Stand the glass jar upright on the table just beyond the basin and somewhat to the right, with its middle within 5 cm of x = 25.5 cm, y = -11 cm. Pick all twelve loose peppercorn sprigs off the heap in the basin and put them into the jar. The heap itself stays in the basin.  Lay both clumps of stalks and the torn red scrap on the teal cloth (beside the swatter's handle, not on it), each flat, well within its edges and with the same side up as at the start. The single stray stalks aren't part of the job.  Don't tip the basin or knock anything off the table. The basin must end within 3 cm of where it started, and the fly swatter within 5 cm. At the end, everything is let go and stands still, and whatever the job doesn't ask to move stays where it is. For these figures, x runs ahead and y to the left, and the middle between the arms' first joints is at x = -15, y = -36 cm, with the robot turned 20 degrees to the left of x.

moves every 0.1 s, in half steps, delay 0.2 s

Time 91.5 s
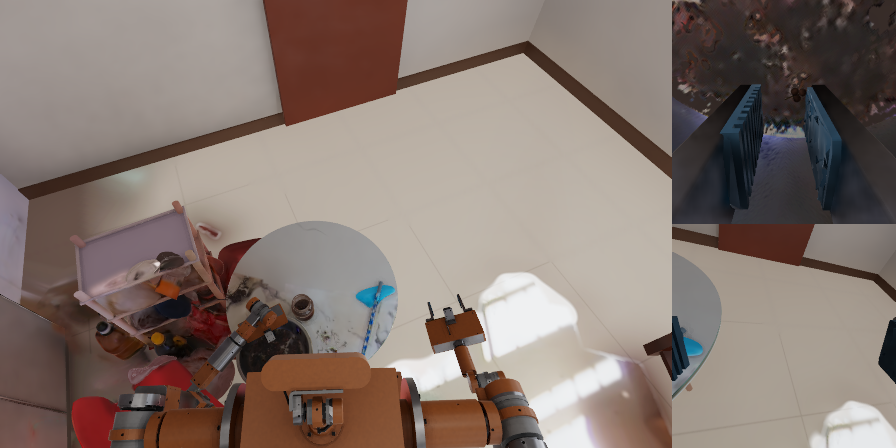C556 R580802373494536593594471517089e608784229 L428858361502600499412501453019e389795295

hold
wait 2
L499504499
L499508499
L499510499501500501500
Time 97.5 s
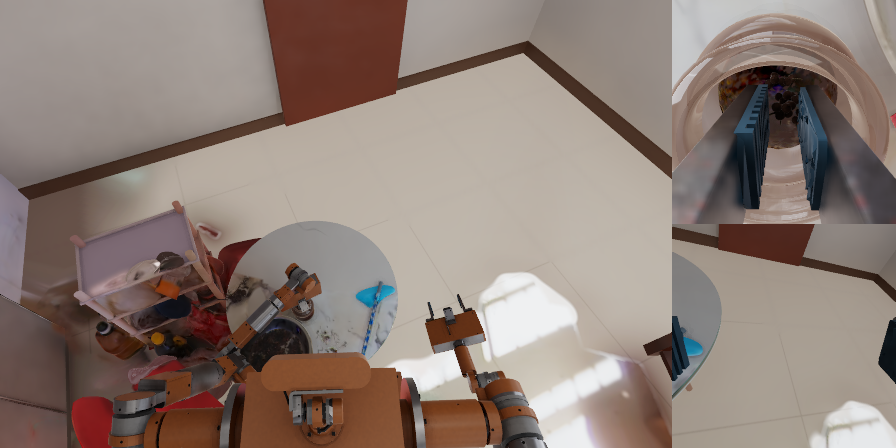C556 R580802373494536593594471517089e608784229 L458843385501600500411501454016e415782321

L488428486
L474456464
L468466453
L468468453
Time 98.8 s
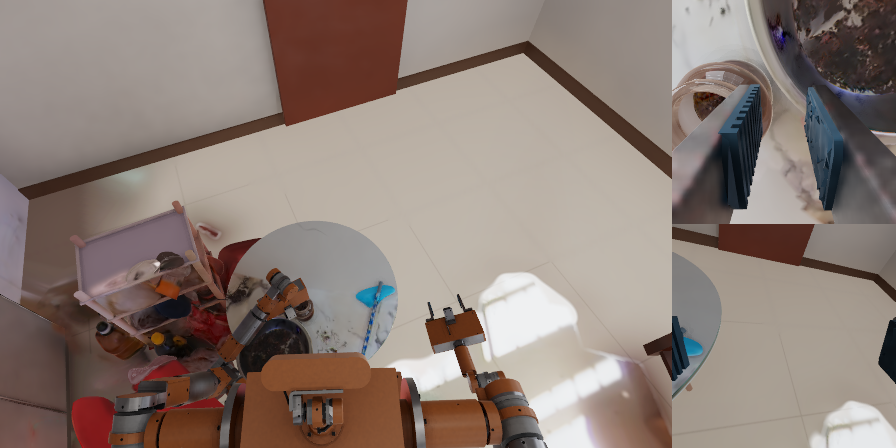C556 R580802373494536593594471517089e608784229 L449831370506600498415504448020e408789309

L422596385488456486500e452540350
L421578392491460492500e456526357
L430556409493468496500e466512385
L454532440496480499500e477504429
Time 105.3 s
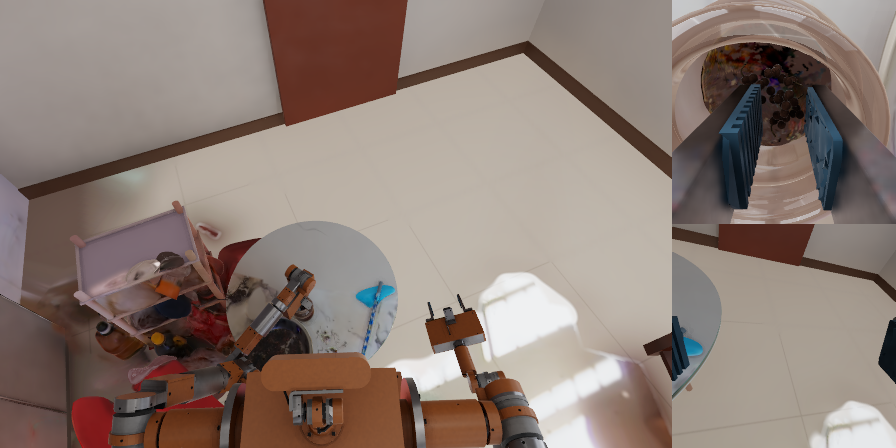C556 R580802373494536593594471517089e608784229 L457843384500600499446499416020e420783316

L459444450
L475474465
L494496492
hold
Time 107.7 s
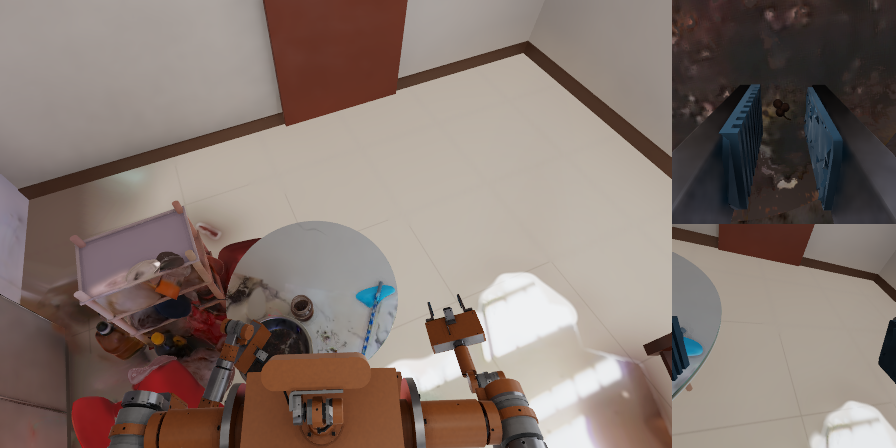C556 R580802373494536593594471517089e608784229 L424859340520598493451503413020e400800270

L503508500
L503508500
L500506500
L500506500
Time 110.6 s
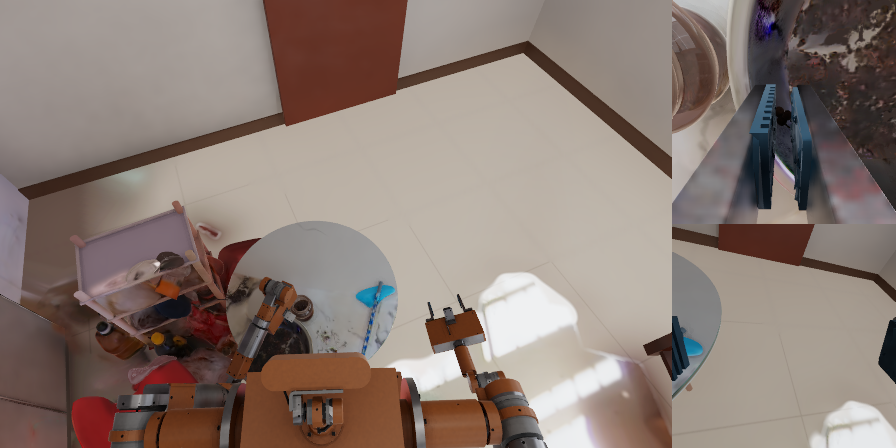C556 R580802373494536593594471517089e608784229 L446837370506600498453501412007e420790302

L553444566503500508500
L532466539
L507490513
hold
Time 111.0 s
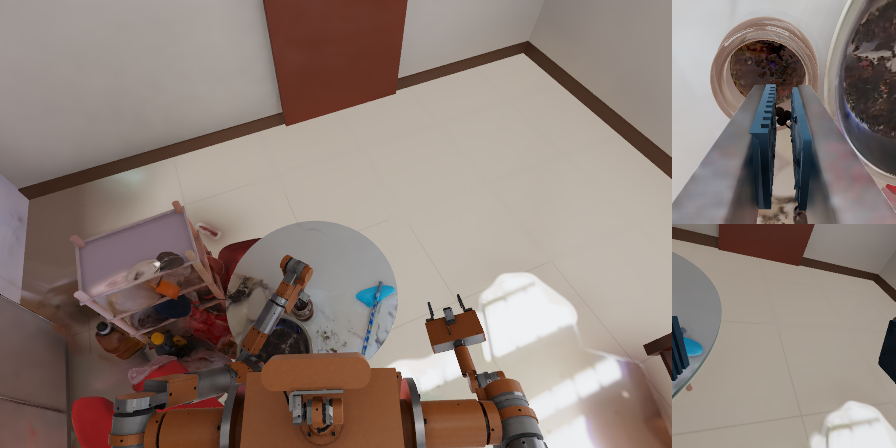C556 R580802373494536593594471517089e608784229 L457826384501600500453501412007e429781316

hold
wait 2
L501524501e493506496
L502576504e476516491
L497612500e464522488
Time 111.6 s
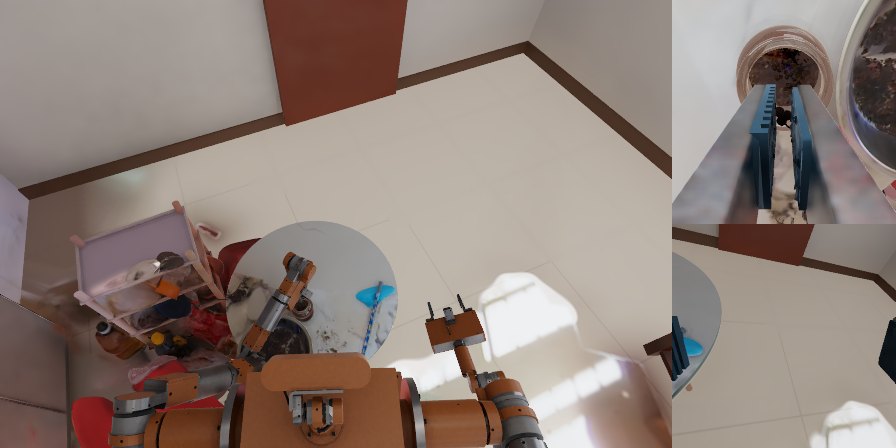C556 R580802373494536593594471517089e608784229 L459825385501600501453501412007e429780317

L491592495e469518490
L493540493e486508495
L496508496
hold
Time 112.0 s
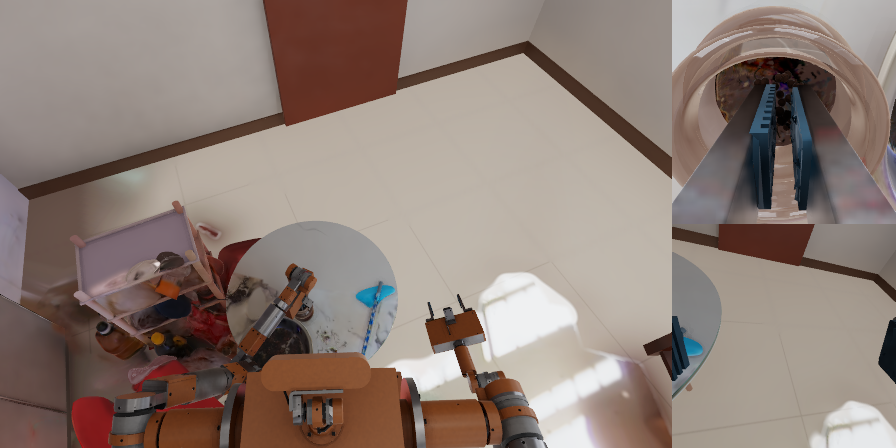C556 R580802373494536593594471517089e608784229 L457844384500600499453500412007e424783315

hold
hold
L500500500500500500514
L500500500500500500513
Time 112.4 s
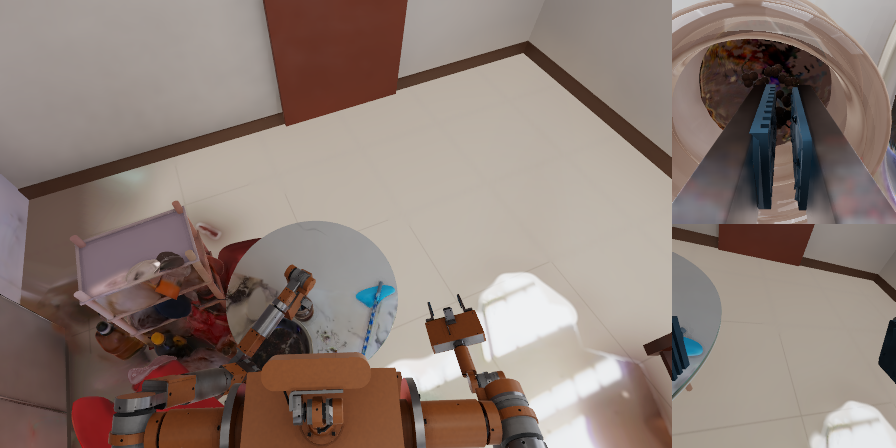C556 R580802373494536593594471517089e608784229 L456845384500600499453499412007e423783315

L500456500500500500506
L500412500
L503442506
L502488504
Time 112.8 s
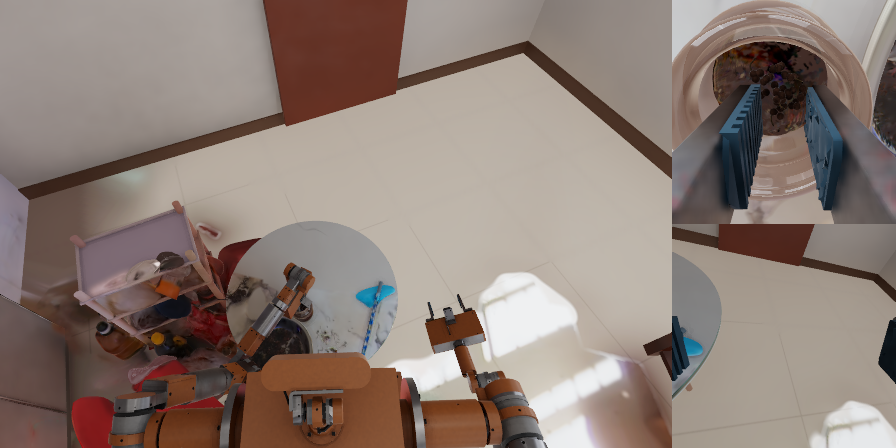C556 R580802373494536593594471517089e608784229 L456839384500600499453499412020e424783315

hold
hold
hold
L475480518500500500540
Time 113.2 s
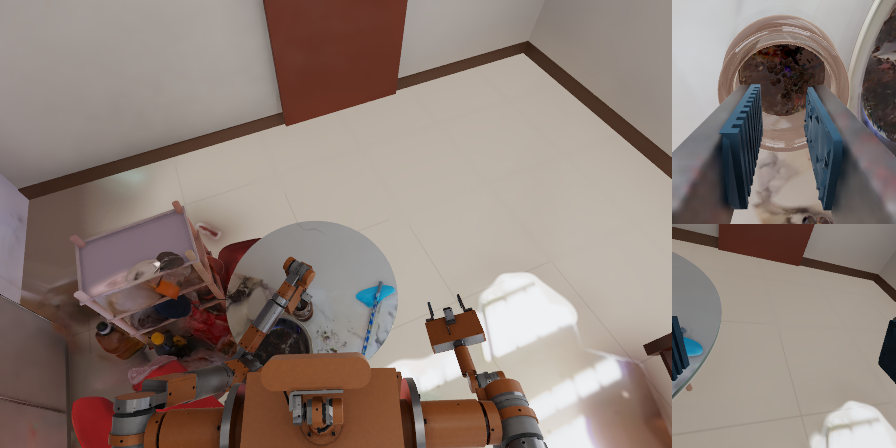C556 R580802373494536593594471517089e608784229 L457833385501600500453501412020e425781317

L449460534500500500540
L438452543501500501535
L440454543501500501522
L440454543500500500510
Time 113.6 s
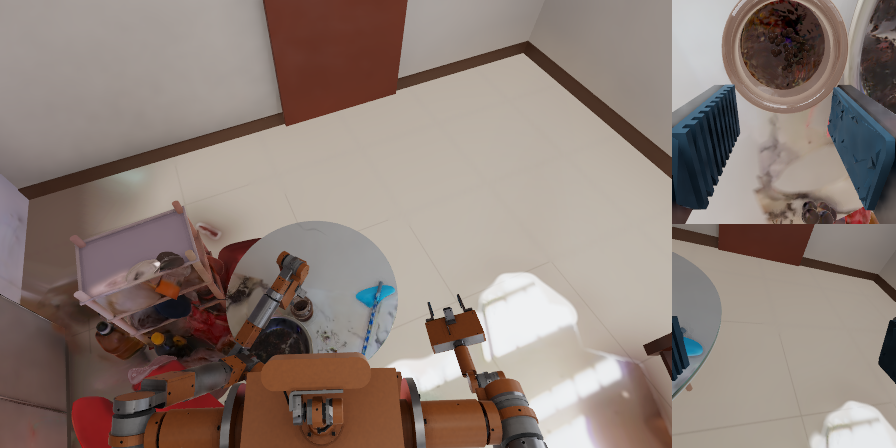C556 R580802373494536593594471517089e608784229 L451828389501600500453500412048e422780321

L440452543
L439452544
L438452543
L464472524
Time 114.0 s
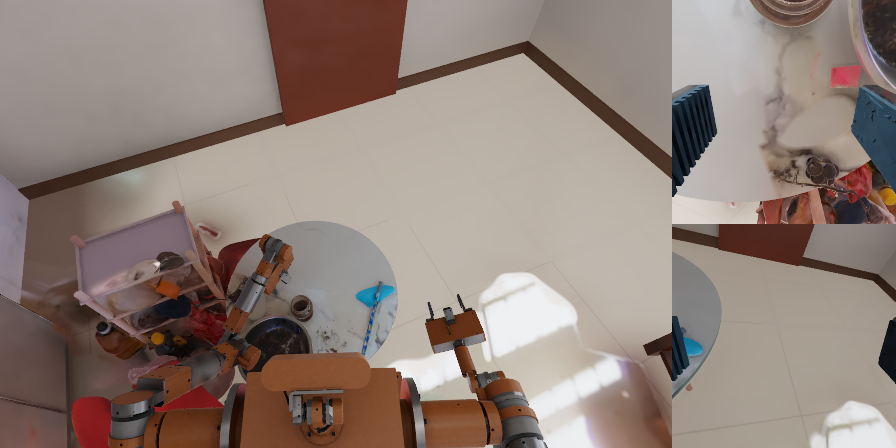C556 R580802373494536593594471517089e608784229 L439818398501600500453500412064e415775329

L490492507
hold
hold
hold
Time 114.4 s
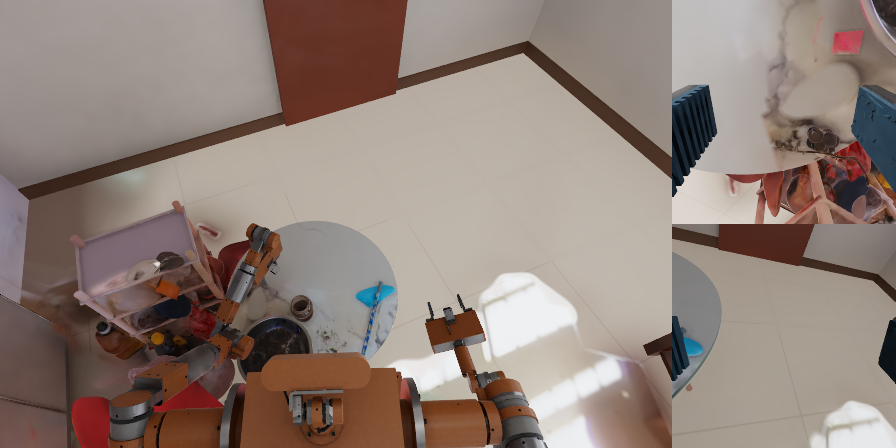C556 R580802373494536593594471517089e608784229 L431813402500600501454501411064e411772334

L500500500500498500500e501502499
L501504499500494500500e501504496
L501508499500488500500e500506494
L499512499500482500500e498508493
L498516496500478500500e500510489
L498520493500474500500e500512486
L498524493501468499500e500514486
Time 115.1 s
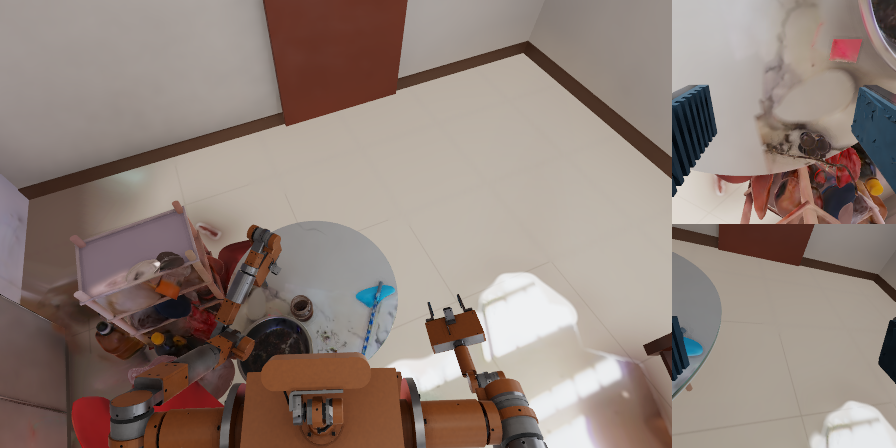C556 R580802373494536593594471517089e608784229 L431815402500600500463500407064e411772333

L497526492501464499500e500514483
L495530490499460499500e501514484
L495532490499458499500e501512484
L497532489500456500500e500514483
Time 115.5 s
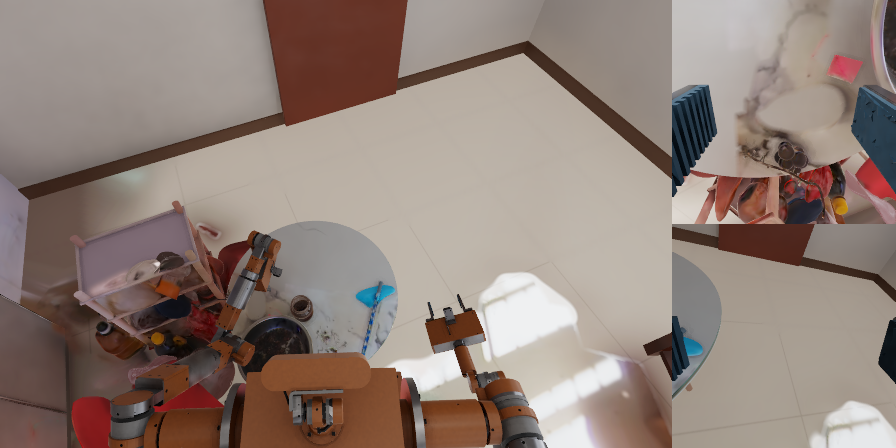C556 R580802373494536593594471517089e608784229 L431820400501600500488501401064e411775330

L497536486500452500500e501516482
L497538486497450500500e502516480
L495538485497450500500e501514482
L492538485500448500500e499518477
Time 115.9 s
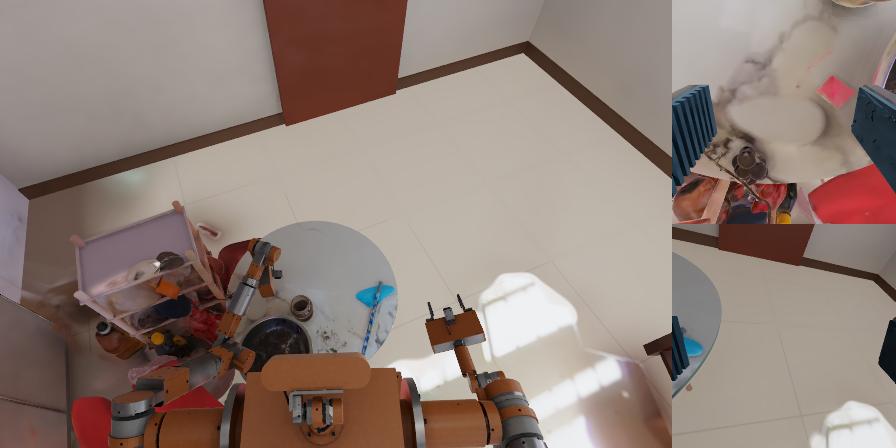C556 R580802373494536593594471517089e608784229 L430828398501600500523500403064e411779325

L494538483500446500500e499518475
L495538482499446499500e501516476
L495540482499446499500e501516476
L494540480499446501500e501516476
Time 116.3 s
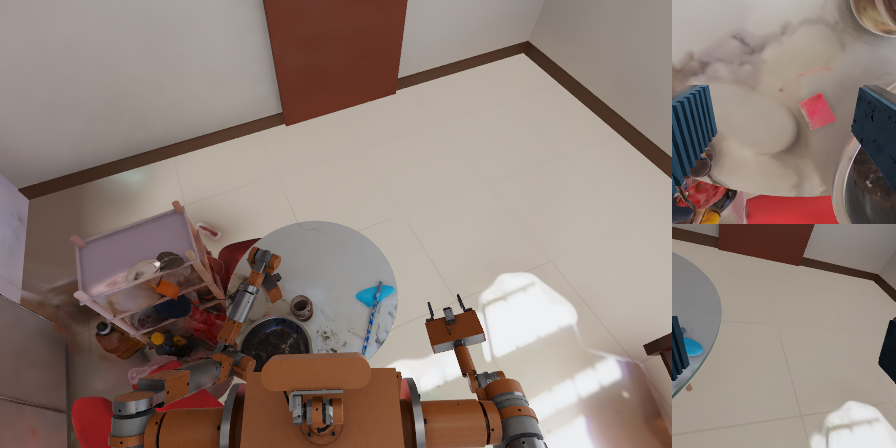C556 R580802373494536593594471517089e608784229 L429836395501600500561499420064e411782321

L491538480499446501500e501516476
L494536480499448499500e501514476
L494536480499450499500e501514476
L492536479499450501500e501514476
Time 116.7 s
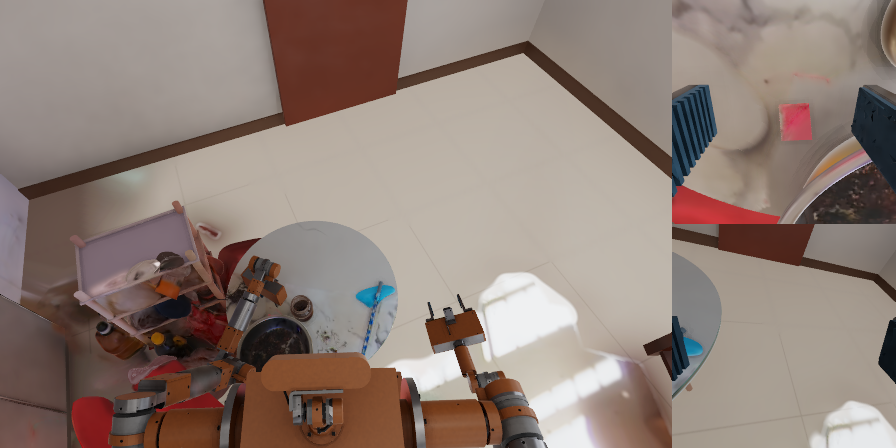C556 R580802373494536593594471517089e608784229 L427844391501600500588499452064e411785316

L492534479499452501500e501512476
L494532480500454500500e499512477
L494528480500458500500e499510477
L495526482499462501500e501510482
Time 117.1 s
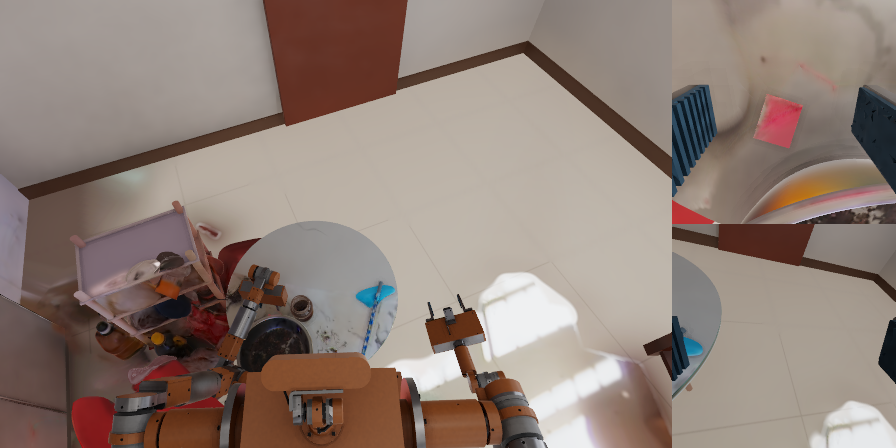C556 R580802373494536593594471517089e608784229 L426851387501600500599499489064e412788311

L495524485499464501500e501508484
L494522486500468500500e501508484
L494520486500472500500e501508484
L495516487500476500500e500506489
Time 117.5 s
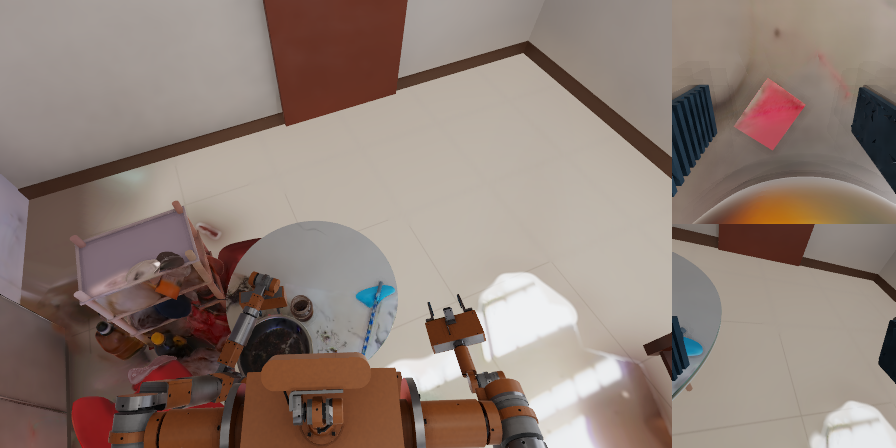C556 R580802373494536593594471517089e608784229 L425857383500600499598500518064e412790307

L497512492500482500500e500504492
L498508493499488501500e501502496
L500504497500492500500e501500499
Le500500497
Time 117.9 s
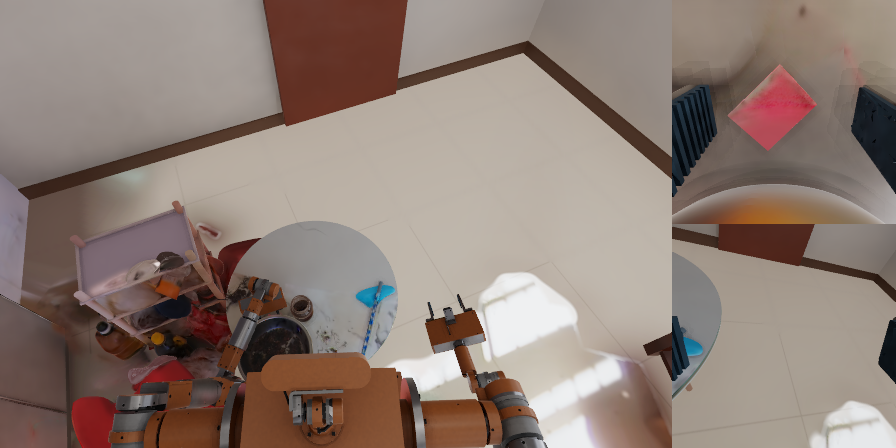C556 R580802373494536593594471517089e608784229 L424860381500600499594500533064e412791304

hold
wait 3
L497504500500496500500
L496506502500494500500
L494508500500492500500
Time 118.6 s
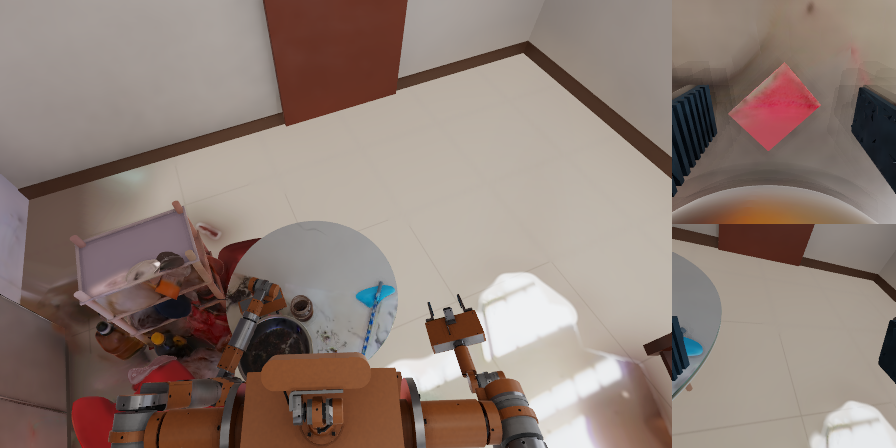C556 R580802373494536593594471517089e608784229 L424860381500600499593500536064e412791304

L494506500500492500500
L497506500500494500500
L497508500500494500500
L497506500
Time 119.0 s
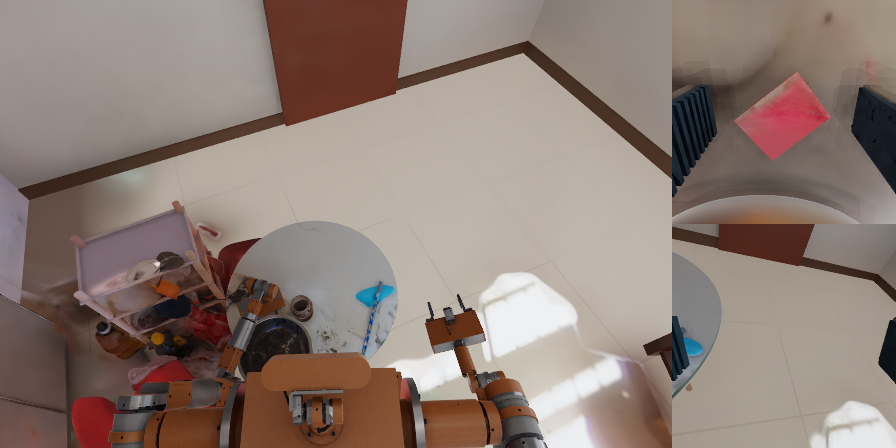C556 R580802373494536593594471517089e608784229 L422862381500600499591500541064e412791304

L499504501
L500504500
L500506500
L500506500
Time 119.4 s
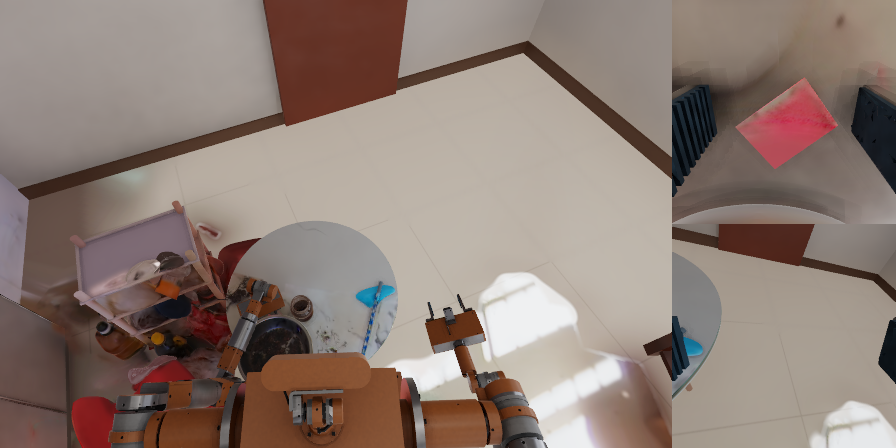C556 R580802373494536593594471517089e608784229 L422863381500600499590500543064e412791304

L500506500
L500506500
L499504499
L500504500
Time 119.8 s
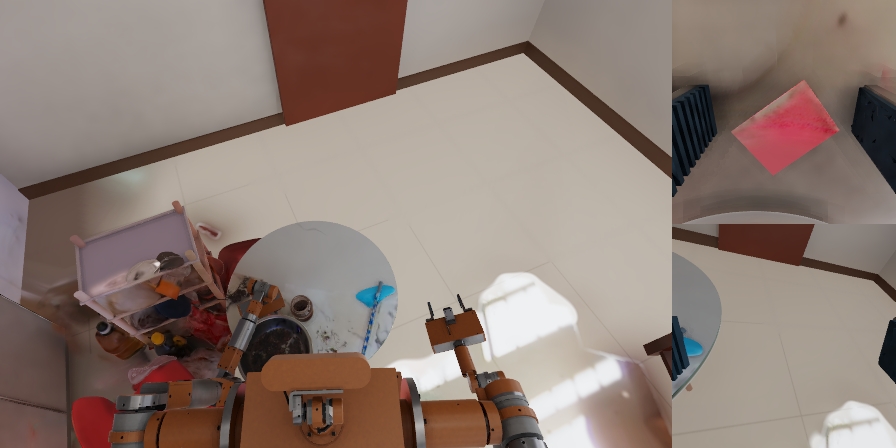C556 R580802373494536593594471517089e608784229 L422864381500600499590500544064e412791304

L500500500
L500500500
hold
L500500500
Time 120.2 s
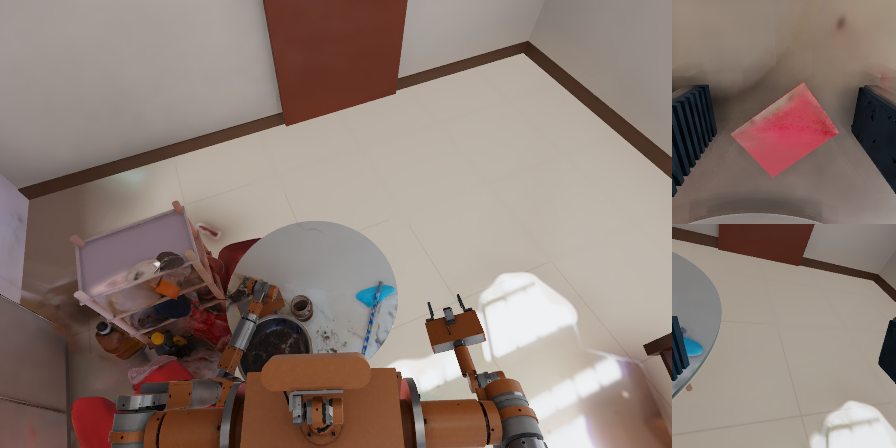C556 R580802373494536593594471517089e608784229 L422864381500600500590500543064e412791304

L500498497
L500496497
hold
hold
hold
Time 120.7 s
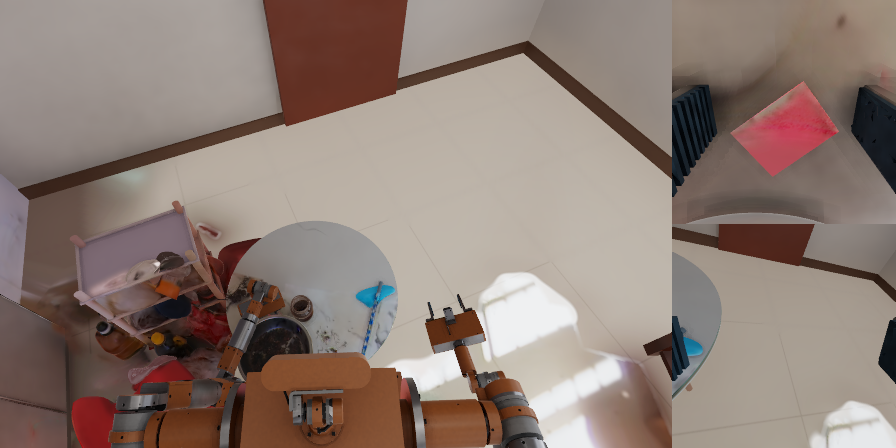C556 R580802373494536593594471517089e608784229 L422864381500600500590500543064e412791303

L500500500500500500479
L500500500500500500479
L500500500500500500488
hold
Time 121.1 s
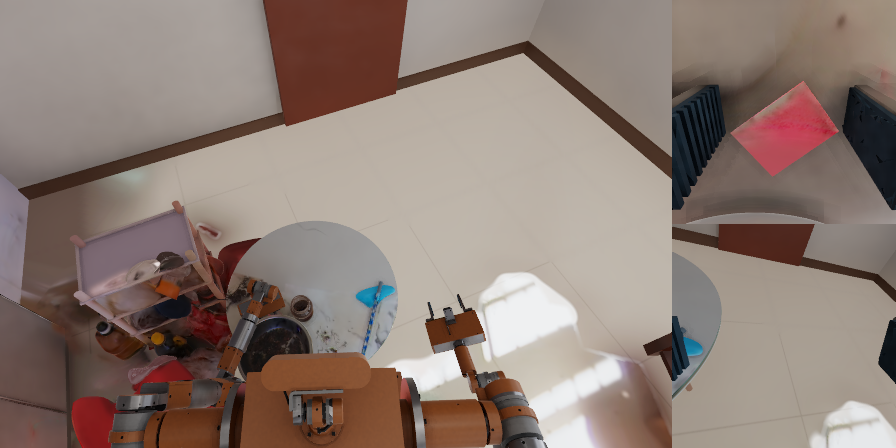C556 R580802373494536593594471517089e608784229 L422864381500600500590500543051e412791303

L500486500
L500472500
L495446520
L488424539
